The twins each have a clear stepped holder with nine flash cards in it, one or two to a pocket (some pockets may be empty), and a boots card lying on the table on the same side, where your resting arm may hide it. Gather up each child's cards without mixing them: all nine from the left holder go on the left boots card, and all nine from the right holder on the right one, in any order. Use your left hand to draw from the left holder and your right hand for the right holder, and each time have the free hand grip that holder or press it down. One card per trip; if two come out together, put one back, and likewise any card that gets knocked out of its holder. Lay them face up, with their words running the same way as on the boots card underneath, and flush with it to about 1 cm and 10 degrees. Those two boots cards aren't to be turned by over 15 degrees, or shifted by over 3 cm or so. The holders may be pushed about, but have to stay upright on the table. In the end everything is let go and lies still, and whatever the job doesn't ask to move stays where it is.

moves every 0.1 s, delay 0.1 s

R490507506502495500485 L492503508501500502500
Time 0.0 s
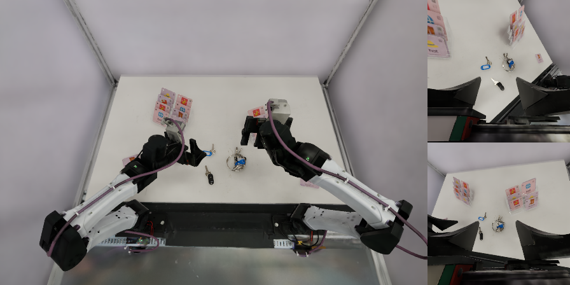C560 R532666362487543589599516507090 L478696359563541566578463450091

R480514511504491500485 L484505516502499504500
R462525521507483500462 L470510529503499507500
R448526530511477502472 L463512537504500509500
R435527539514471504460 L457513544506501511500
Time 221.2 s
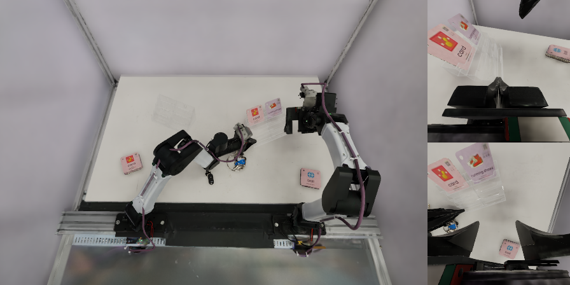C560 R580701388489578561599505512090 L542725387591508541541503409000

R454473596539479505500 L496518498495500505500
R457476588536481504500 L497518497495500505500
R466481570528487503500 L497518497495500505500
R473485554522491502500 L497518497495500505500
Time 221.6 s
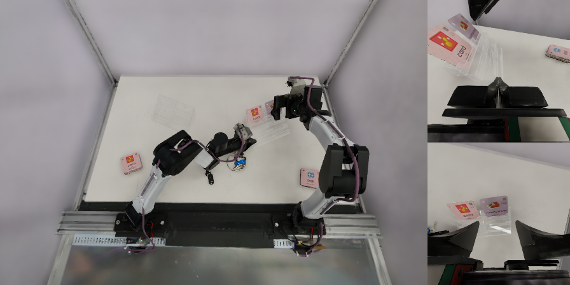C560 R568701412473557577595504530090 L542725387591508541541503409000

R481484536516494501500 L497518497495500505500
R486483525513495501500 L497518498495500505500
R489483518510496501500 L497518498495499505500
R489485514509496501500 L497518498495499505500
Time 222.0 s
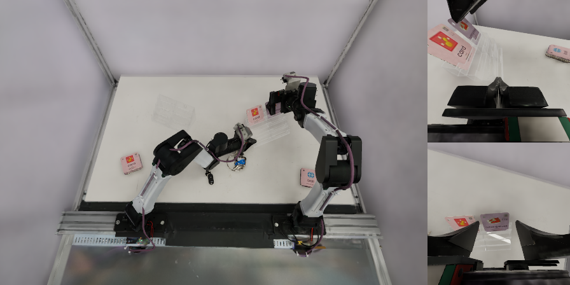C560 R564701422469548582594501535090 L542725387591508541541503409000

R489488512507496501500 L497518497495500505500
R489489512507496501500 L496518498495500505500
R490491510506496501500 L496518498495500505500
R493495507504497501500 L497518497495500505500
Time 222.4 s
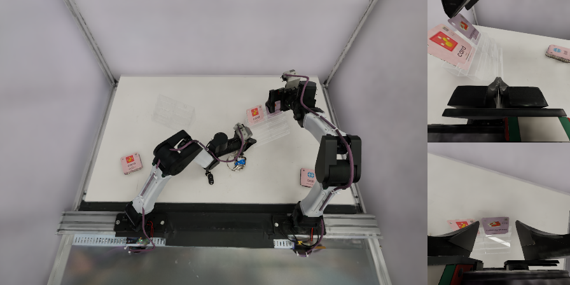C560 R563698424467544584593500537090 L542725387591508541541503409000

R497498503 L497518497495500505500
L497518497495500505500
L497518498495500505500
L497518498495500505500
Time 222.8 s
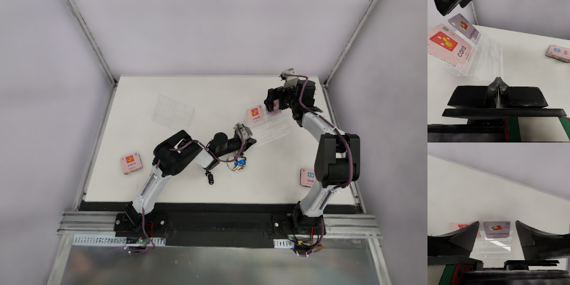C560 R562697425465541584592499539090 L542725387591508541541503409000

L497518498495500505500
L497518498495499505500
R501505503498500499500 L497518498495499505500
R501508507497499498500 L497518497495500505500
R500512508497499498500 L497518498495500505500
R499517505496500498500 L496518498495500505500
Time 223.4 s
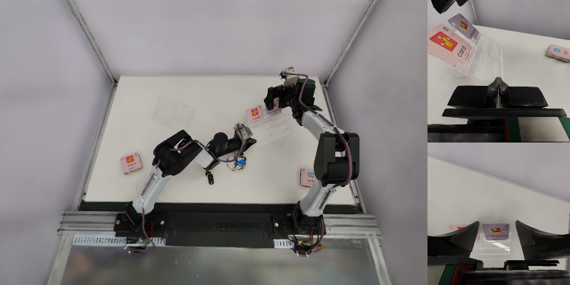C560 R561697427465540584592499539090 L542725387591508541541503409000

R500520497496500499500 L497518497495500505500
R502518493497500499500 L497518497495500505500
R503516491 L497518497495500505500
R503518489 L497518498495500505500
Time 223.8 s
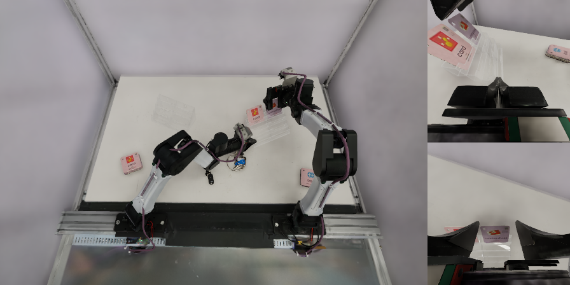C560 R561699429464542584592499539090 L542725387591508541541503409000

R503519489 L497518498495500505500
R503515490 L497518497495500505500
R503510492 L497518498495499505500
R503510493 L497518498495499505500
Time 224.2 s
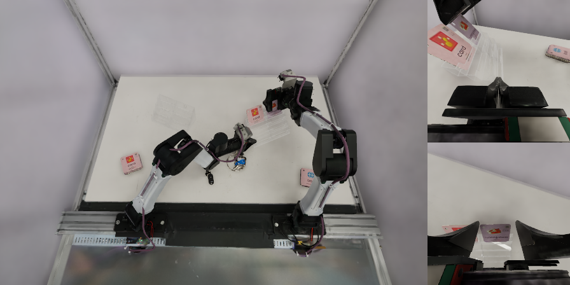C560 R561702428464542584592499539090 L542725387591508541541503409000

R503510492 L497518498495500505500
R503511492 L496518498495500505500
R503509493 L497518498495500505500
R503504495 L497518497495500505500
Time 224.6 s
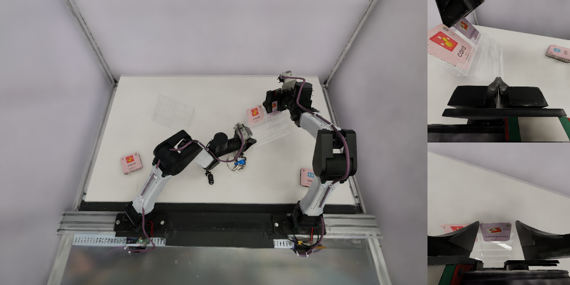C560 R561704427464543583592500540090 L542725387591508541541503409000

R503499498 L497518497495500505500
R502497499 L497518497495500505500
R501496499 L497518497495500505500
R500495500 L497518498495500505500
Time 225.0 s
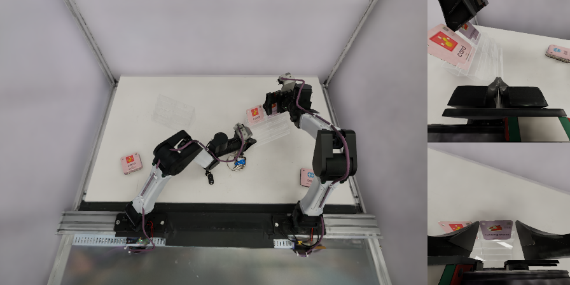C560 R561705426464544582592500540090 L542725387591508541541503409000

R500496500 L497518498495500505500
R500496500 L497518498495500505500
R500496500 L497518498495499505500
R500497500 L497518498495499505500
R500498500 L497518497495500505500
L496518498495500505500
L496517498495500505500
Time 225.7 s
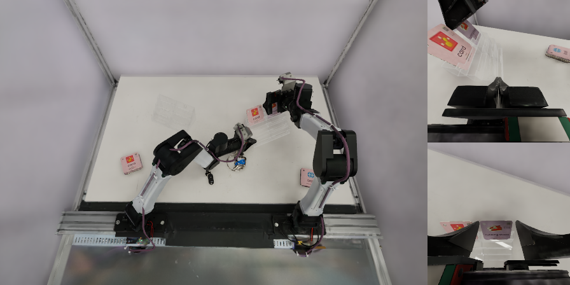C560 R561704426464543583592499540090 L542725387591508541541503409000

L497518497495500505500
R500500500500500500483 L497518497495500505500
R500500500500500500483 L497518497495500505500
R500500500500500500487 L497518498495500505500
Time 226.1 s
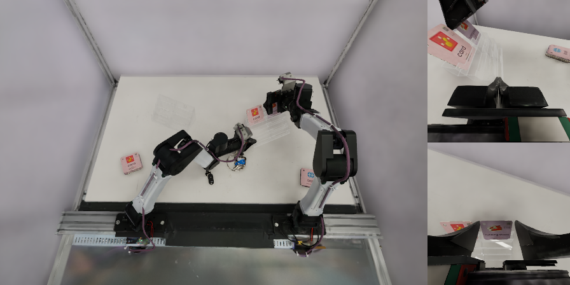C560 R561704426464543583592499540082 L542725387591508541541503409000

R500501500500500500495 L497518498495500505500
R500500500500500500495 L497518498495500505500
R500500500500500500495 L497518498495499505500
R500498500500500500505 L497518498495499505500
R500496501 L497518498495500505500
R499489503 L497518498495500505500
R498483506 L497518498495500505500
R497467509 L497518497495500505500
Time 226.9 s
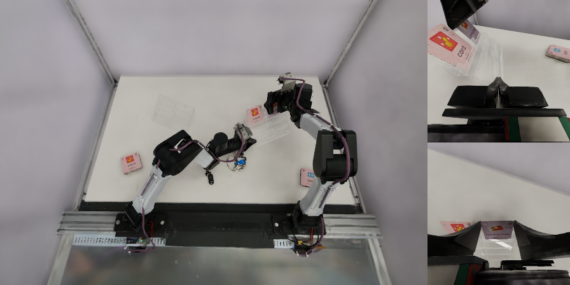C560 R561704426464544583592499540078 L542725387591508541541503409000

R497453512 L497518497495500505500
R501438505498503499500 L497518497495500505500
R503432494494505499500 L497518498495500505500
R515454466483511498500 L497518498495500505500
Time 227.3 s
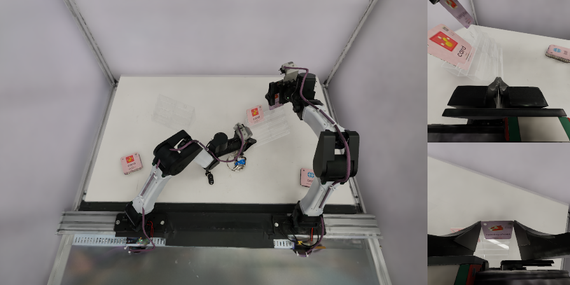C560 R561694429464542583592499540078 L542725387591508541541503409000

R526479443474518498500 L497518498495500505500
R535515425465523497500 L497518498495499505500
R541537419460526497500 L497518498495499505500
R544549419458528497500 L497518498495500505500
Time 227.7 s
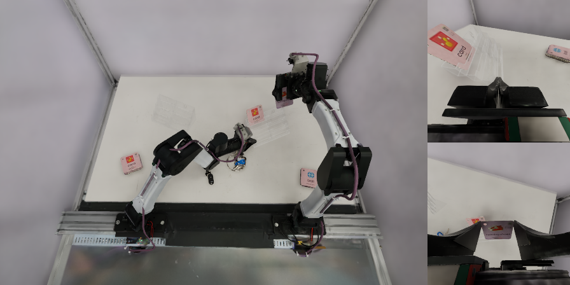C560 R565678419472552581595501532078 L542725387591508541541503409000

R546555417457529497500 L496518498495500505500
R545558414460527497500 L497518498495500505500
R542556412464524497500 L497518497495500505500
R540553413470520497500 L497518497495500505500
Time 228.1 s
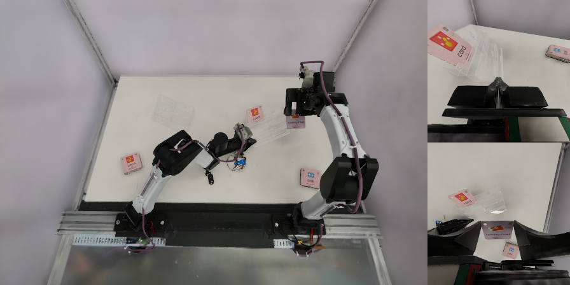C560 R578690396493579561600505506078 L542725387591508541541503409000

R539548417476517497500 L497518497495500505500
R538545421480514498500 L497518498495500505500
R537545424482512498500 L497518498495500505500
R533544432484509497500 L497518498495500505500
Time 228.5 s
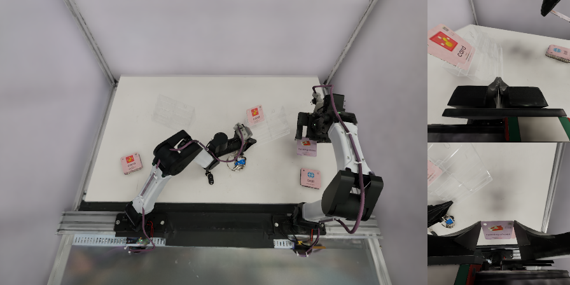C560 R590703372503590544599503488078 L542725387591508541541503409000

R528545439485507497500 L497518498495499505500
R518544459488503498500 L497518498495499505500
R512542477492501498500 L497518497495500505500
R507534492495499498500 L497518498495500505500
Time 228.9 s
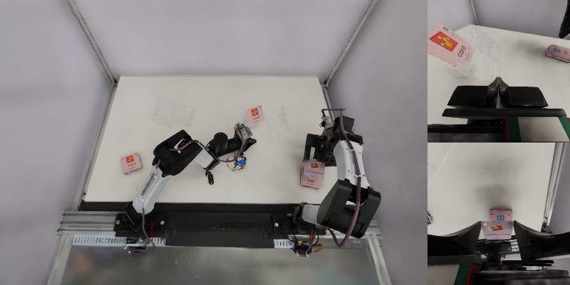C560 R597714356506594533598501479078 L542725387591508541541503409000

R506528498497499497500 L496518498495500505500
R505522500497500498500 L497518497495500505500
R505520499496500498500 L497518497495500505500
R504516497495500499500 L497518497495500505500
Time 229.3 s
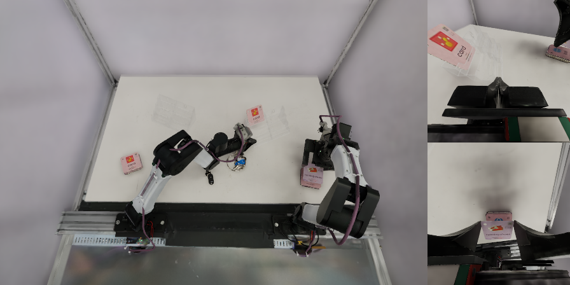C560 R598722354507594534598500479078 L542725387591508541541503409000

R503513496495500499500 L497518498495500505500
R503511495494501499500 L497518498495500505500
R502511493494501500500 L497518498495500505500
R502511492493501500500 L497518498495499505500
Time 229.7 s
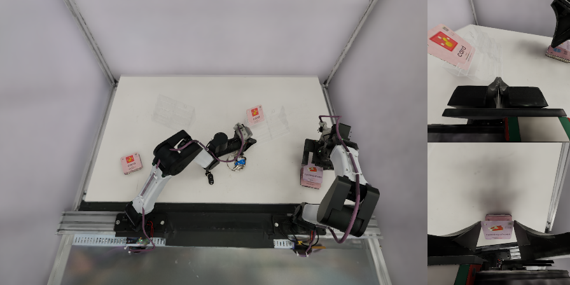C560 R599722355507593535598500480078 L542725387591508541541503409000

R502511492493501500500 L497518498495499505500
R501510493494500500500 L497518497495500505500
R501506494496500500500 L496518498495500505500
R500503495 L496518498495500505500
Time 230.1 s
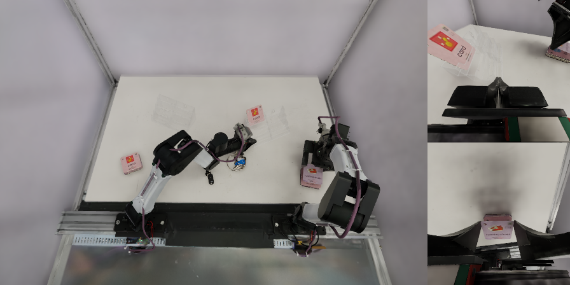C560 R599725355507595531598499479078 L542725387591508541541503409000

R500501497 L497518497495500505500
R499500498 L497518497495500505500
R499500498 L497518497495500505500
R499500498 L497518497495500505500
R499500498 L497518497495500505500
R499500499 L497518498495500505500
L497518498495499505500
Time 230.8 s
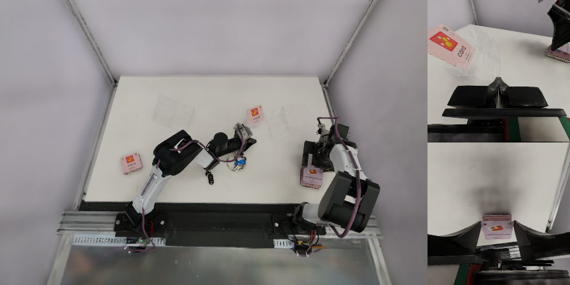C560 R599725354508595530598498480078 L542725387591508541541503409000

L497518498495499505500
L497518498495500505500
L496518498495500505500
L496518498495500505500
R499500501500500500514 L497518497495500505500
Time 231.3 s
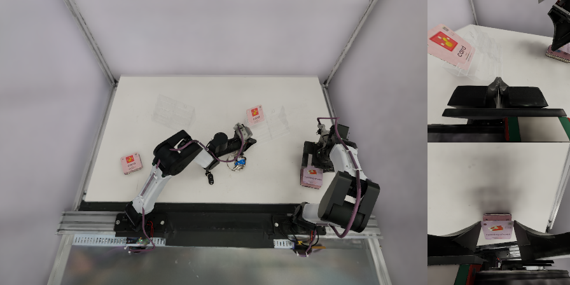C560 R599725354507595529598499480078 L542725387591508541541503409000

R499500500500500500513 L497518497495500505500
R500499500500500500511 L497518498495500505500
R500499500 L497518498495500505500
L497518498495500505500
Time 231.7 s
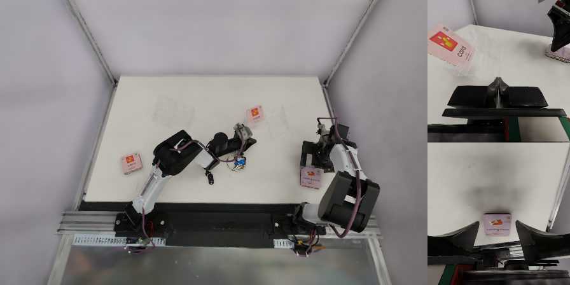C560 R599725354507595529598499480090 L542725387591508541541503409000

L497518498495499505500
L497518498495499505500
R500486501 L497518497495500505500
R500471502 L497518498495500505500
R488457516507497500500 L496518498495500505500
R476446532514493500500 L497518497495500505500
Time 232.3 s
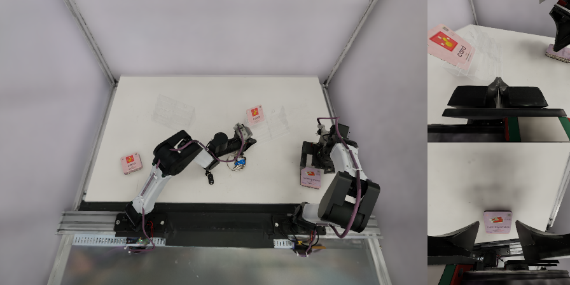C560 R598725352506596527598499480090 L542725387591508541541503409000

R458448547521488501500 L497518497495500505500
R446453555525485502500 L497518497495500505500
R441459562527485504500 L497518498495500505500
R440459569531485505500 L497518498495500505500
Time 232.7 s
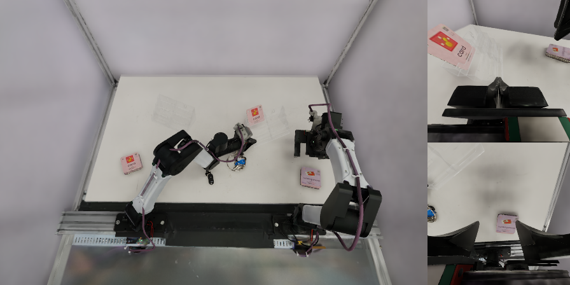C560 R587712363503591541600500494090 L542725387591508541541503409000

R440456577534485506500 L497518497495500505500
R439454582537484507500 L497518498495499505500
R436455584537484507500 L497518498495499505500
R434455584537483508500 L497518498495500505500
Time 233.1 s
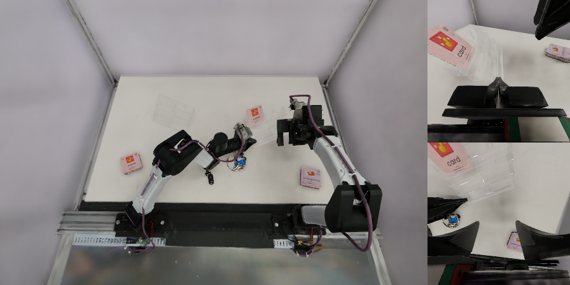C560 R570706379491580560599502512090 L542725387591508541541503409000

R433454585538482508500 L496518498495500505500
R433451585539482508500 L497518498495500505500
R441457579536485508500 L497518497495500505500
R448462572532487507500 L497518497495500505500
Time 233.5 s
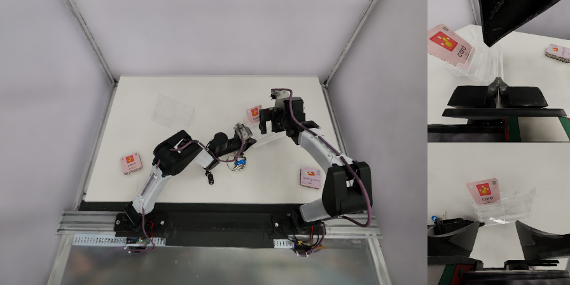C560 R552704398477563574596501529090 L542725387591508541541503409000

R462468558526491506500 L497518497495500505500
R472473546521493505500 L497518498495500505500
R480471532517495504500 L497518498495500505500
R484468523515496503500 L497518498495500505500
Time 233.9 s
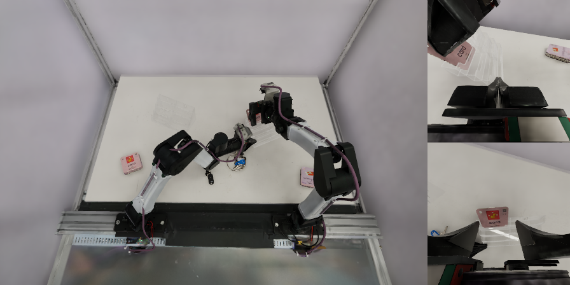C560 R544705410470553580594500535090 L542725387591508541541503409000

R485467518513496503500 L497518498495499505500
R486468515512496503500 L497518498495499505500
R487471514511496503500 L497518498495500505500
R487473513511496502500 L496518498495500505500
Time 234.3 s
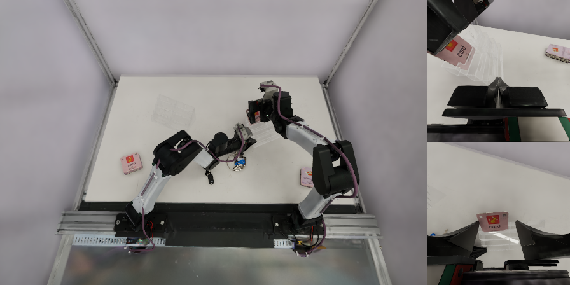C560 R543704412470550581594500535090 L542725387591508541541503409000

R489476511510497502500 L496518498495500505500
R492483508507497502500 L497518497495500505500
R496492504503499501500 L497518497495500505500
R500497502 L497518497495500505500
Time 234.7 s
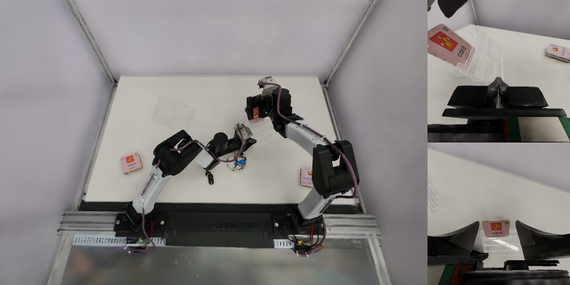C560 R540698415466542584592499538090 L542725387591508541541503409000

L497518498495500505500
R502503499 L497518498495499505500
R501504499 L497518498495500505500
R501503499 L497518498495500505500
R502503499 L497518498495500505500
R502503499 L497518497495500505500
R501503499 L497518498495500505500
R501503499 L497518497495500505500
R501503499 L497518498495499505500
R499506501499499500500 L497518498495499505500
R496509504 L497518498495500505500
R495511506 L496518498495500505500
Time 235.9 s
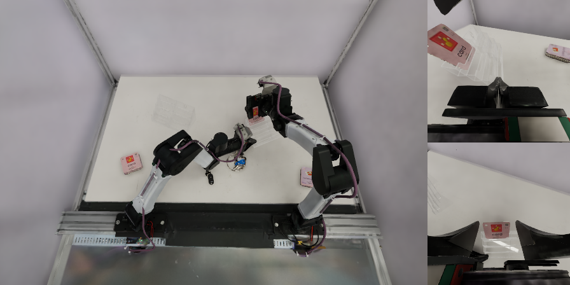C560 R540698416466542584592499538090 L542725387591508541541503409000

R495510507 L497518498495500505500
R496505503 L497518497495500505500
R498501500504499501500 L497518497495500505500
R498500498504499501500 L497518497495500505500
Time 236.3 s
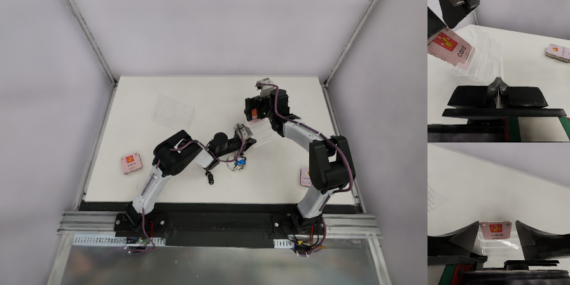C560 R540703417466545582592499538090 L542725387591508541541503409000

R500504495503499501500 L497518497495500505500
R500507493 L497518498495500505500
R500507493 L497518498495500505500
R499504494 L497518498495500505500
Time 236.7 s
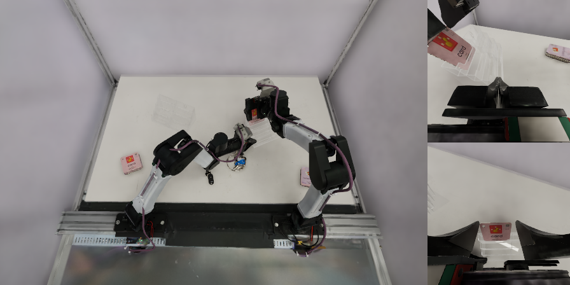C560 R540703417466543583592499538090 L542725387591508541541503409000

R499502495 L497518498495499505500
R499502495 L497518498495499505500
R499498497 L497518498495500505500
R499494499 L496518498495500505500
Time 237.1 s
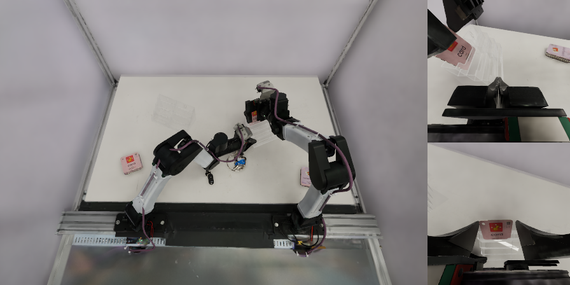C560 R540705416466544583592499539090 L542725387591508541541503409000

R499494500 L497518498495500505500
R499494499 L497518497495500505500
R500495499 L497518497495500505500
R500497499 L497518497495500505500
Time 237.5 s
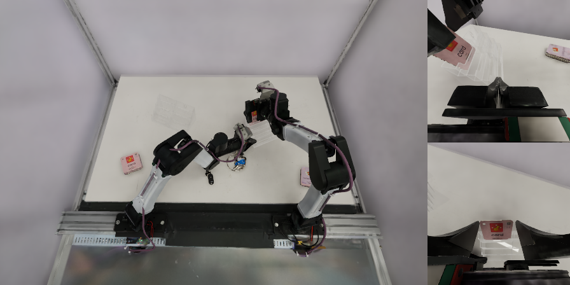C560 R539704416465543583592499539090 L542725387591508541541503409000

L497518498495500505500
R500502499 L497518498495500505500
R500503499 L497518497495500505500
R500503499 L497518498495499505500
R500502500 L497518498495499505500
L497518498495500505500
L496518498495500505500
R500501500500500499482 L497517498495500505500
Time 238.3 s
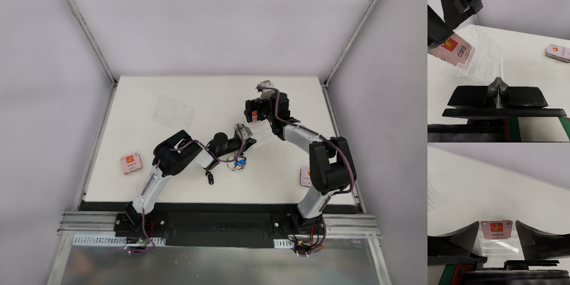C560 R539704416465542584592499539090 L542725387591508541541503409000

R500501500500500499483 L497518497495500505500
R500501500500500499487 L497518497495500505500
R501501500499500500495 L497518497495500505500
R501501500499500500495 L497518498495500505500
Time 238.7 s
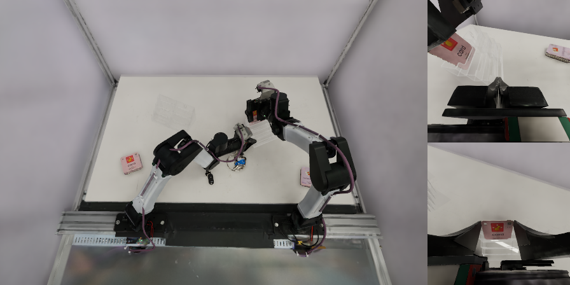C560 R539704416465542584592499540078 L542725387591508541541503409000

R501501500499500500495 L497518498495500505500
R501499501499500500505 L497518498495499505500
R500497501 L497518498495499505500
R499490504 L497518497495500505500
R498483507 L496518498495500505500
R497468509 L496518498495500505500
R496453512 L497518497495500505500
R502439504497503500500 L497518497495500505500
R509431495493505499500 L497518497495500505500
